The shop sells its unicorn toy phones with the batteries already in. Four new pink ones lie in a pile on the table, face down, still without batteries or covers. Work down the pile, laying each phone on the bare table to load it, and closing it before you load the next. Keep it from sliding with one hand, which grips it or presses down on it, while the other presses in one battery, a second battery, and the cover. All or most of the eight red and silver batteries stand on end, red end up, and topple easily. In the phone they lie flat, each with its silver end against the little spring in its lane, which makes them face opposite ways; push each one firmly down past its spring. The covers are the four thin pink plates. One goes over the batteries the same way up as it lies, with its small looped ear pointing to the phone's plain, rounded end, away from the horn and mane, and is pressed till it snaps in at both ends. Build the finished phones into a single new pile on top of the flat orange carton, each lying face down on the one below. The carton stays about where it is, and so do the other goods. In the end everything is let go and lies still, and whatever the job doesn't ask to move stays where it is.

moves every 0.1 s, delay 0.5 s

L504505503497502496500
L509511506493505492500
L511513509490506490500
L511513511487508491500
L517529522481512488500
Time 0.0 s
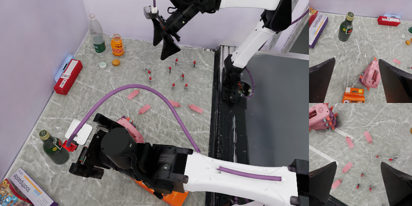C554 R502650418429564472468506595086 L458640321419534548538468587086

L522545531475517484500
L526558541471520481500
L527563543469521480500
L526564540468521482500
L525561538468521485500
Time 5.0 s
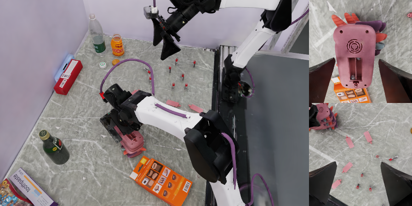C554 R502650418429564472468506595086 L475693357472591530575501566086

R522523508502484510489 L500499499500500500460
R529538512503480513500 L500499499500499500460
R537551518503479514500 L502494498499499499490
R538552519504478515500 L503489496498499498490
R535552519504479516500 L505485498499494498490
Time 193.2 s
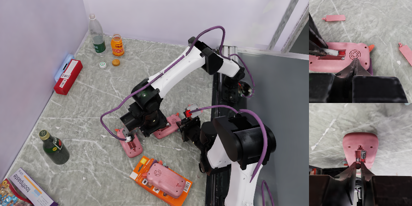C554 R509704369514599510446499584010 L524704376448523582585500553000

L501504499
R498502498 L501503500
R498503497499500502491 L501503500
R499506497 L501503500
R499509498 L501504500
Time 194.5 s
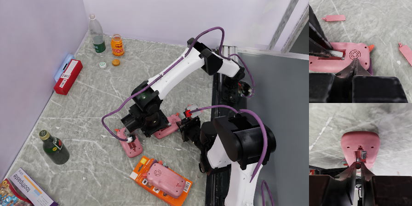C554 R511705370516598511447499585010 L524704376448523582585500553000

R500504500 L501504499
R500502500 L501503500
L501503500
L501503500
L501503500
L501503500
L501504499
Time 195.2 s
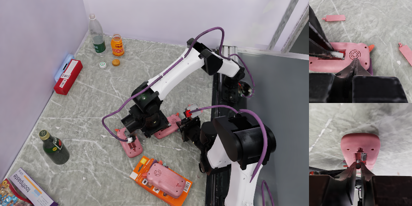C554 R511706370516598511447499585010 L524704376448523582585500553000

L501504499
L501504499
R500499500500500500514 L501503500
R500499500500500500507 L501503500
R500499500500500500506 L501503500
L501504499
L501504499
L501504500
L501503500
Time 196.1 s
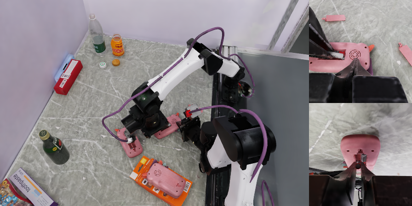C554 R511707370516598511447499585014 L524704376448523582585500553000

R494500496496500504500 L501503500
R488502492493500508500 L501504499
R487500490488500513500 L501504499
R486496488484500518500 L501504500
R490493490483500518500 L501503500
R490492491483500518500 L501503500
R491491492485500515500 L501504499
R493491495488500513500 L501504499
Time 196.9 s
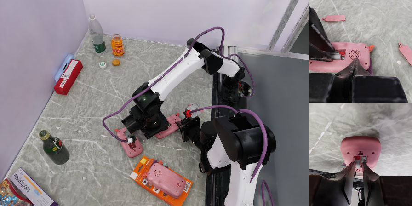C554 R511708370515598510447499585017 L524704376448523582585500553000

R493492497491501510500 L501504499
R495494500494501507500 L501503500
R494495499496501505500 L501503500
R492496499496501504500 L501503500
R492496498497501504500 L501504499
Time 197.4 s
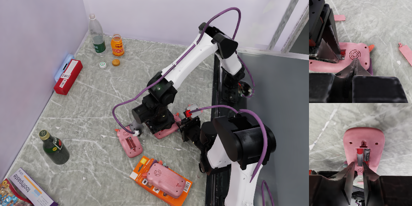C554 R514707370501600497446503584017 L524704376448523582585500553000

R492495498497501503500 L501504500
R492495499497501503500 L501503500
R492495498497501504500 L501503500
R492495498497500504500 L501504499
R495495498498500503500 L501504499
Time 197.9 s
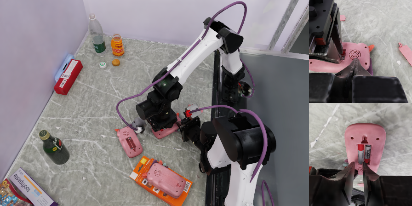C554 R515706371498600493446504584017 L524704376448523582585500553000

R497497499 L501504499
L501504500
L501503500
L501503500
L501504499
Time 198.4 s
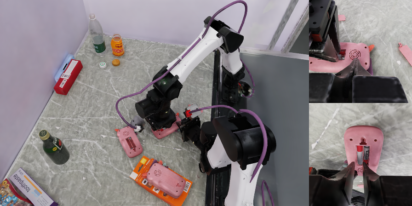C554 R513705370495600491447505584017 L524704376448523582585500553000

L501504499
L501504499
L501503500
L501503500
L501503500
R500502501500499500484 L501503500
R499503501500499500484 L501503500
R498505501500499500491 L501504499
R498507500 L501504499
R499511500 L501504499
R501515500500500500500 L501503500
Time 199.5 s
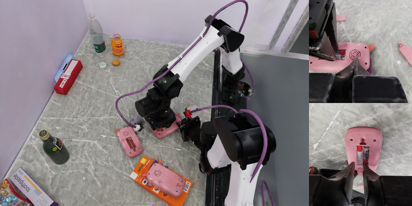C554 R513705370494599491447505585013 L524704376448523582585500553000

R503517502 L501503500
R504517503 L501503500
R503514502 L501504500
R504516503 L501504499
R505516503502500498500 L501504499
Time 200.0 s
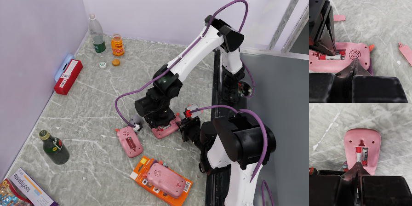C554 R512705370493599490446505584000 L524704376448523582585500553000

R506516504502500497500 L501504499
R506515504502500497500 L501503500
R505514503502500497500 L501503500
R504512503502500497500 L501503500
R504512503502500497500 L501504499
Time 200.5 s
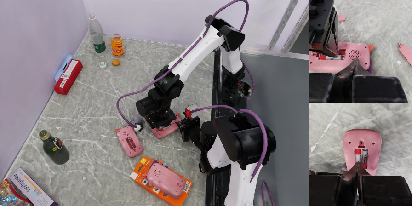C554 R512707370492599489446505584000 L524704376448523582585500553000

R504512503502500497500 L501504499
R504511503502500497500 L501504499
R504511503502500497500 L501503500
R504511503502500497500 L501503500
R504510503502500498500 L501503500
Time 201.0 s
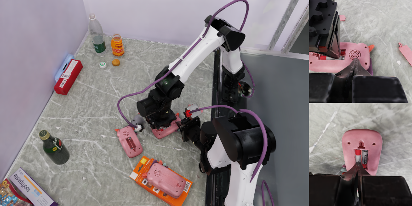C554 R513708371492599489446505584000 L524704376448523582585500553000

R504510503502500498500 L501503500
R504511503502500498500 L501504500
R504510502502499497500 L501504500
R504510502502499497500 L501504499
R504510502502500498500 L501504499
R504510503502500498500 L501504499
R504510503502500498500 L501503500
R507506505503499496500 L501504500
R510502507504499495500 L501504499
R510492507504499495500 L501504499
R510482507504499495500 L501504499
R502476506502496498500 L501503500
R491470502499494503500 L501503500
R471471507495489511500 L501503500
R458474514492484517500 L501504500
R446476529490481522500 L501504499
R437477538487479525500 L501504499
R442482540488482523500 L501504499
R447488536490485520500 L501503500
R463494523493490515500 L501503500
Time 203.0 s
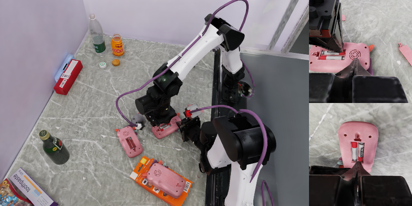C554 R512705374495599491442505581000 L524704376448523582585500553000

R476497512494493511500 L501503500
R487498503496495507500 L501504499
R493497499496497504500 L501504499
R494494497497498504500 L501504500
R495494496497499503500 L501503500
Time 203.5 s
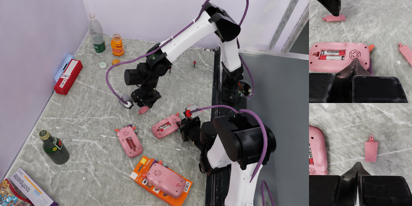C554 R494705393479596480431500573000 L524704376448523582585500553000

R495493496498499503500 L501503500
R495492495498499503500 L501504499
R495492496498499503500 L501504499
R495492496498499503500 L501504499
R495492496498499503500 L501503500
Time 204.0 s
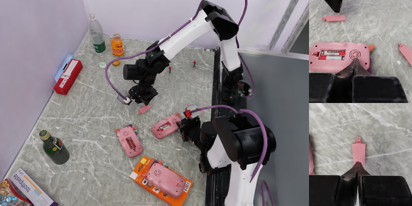C554 R491707397476594477429499570000 L524704376448523582585500553000

R495493496498499503500 L501503500
R496493497499499503500 L501503500
R497493498 L501504500
R497494499 L501503500
R498494499 L501504499
R498495499 L501504499
R499496499 L501504499
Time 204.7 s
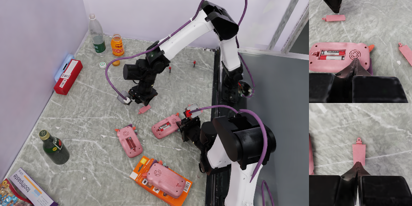C554 R491707396476594475429500570000 L524704376448523582585500553000

R499497499 L501503500
L501503500
L501503500
L501504499
R498501499500500500540 L501504499
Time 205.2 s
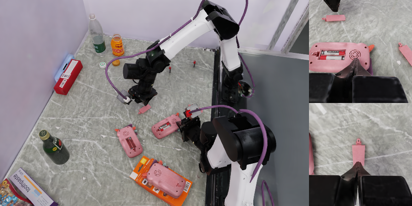C554 R490706396474593475428499570000 L524704376448523582585500553000

R497503497499500501540 L501504499
R496507496499500501534 L501503500
R494511495 L501503500
R496515496 L501503500
R498520497 L501503500
R501523497501501497500 L501504500
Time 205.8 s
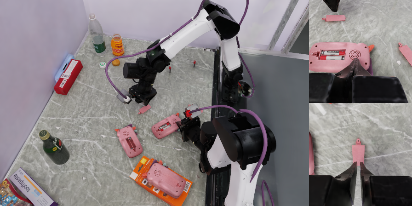C554 R490705396474593475428498570023 L524704376448523582585500553000

R504525498501501495500 L501504499
R507525498501501494500 L501504499
R508523499501501494500 L501504499
R507520499501501495500 L501503500
R507519499501501495500 L501503500
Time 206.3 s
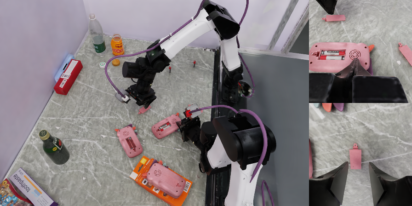C554 R487705395469591474428496570041 L524704376448523582585500553000

R508518499501501495500 L501503500
R508519500501501495500 L501504499
R508519500501501495500 L501504499
R508517500501501495500 L501504499
R507512500501501496500 L501503500
